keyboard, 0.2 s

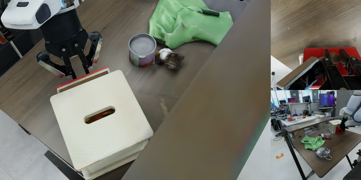R -115 507 282, 18 92 -36, 91 -1 43, 24. Camera 562, 0 89 45, 100 0 0

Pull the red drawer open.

> a6 w14 x24
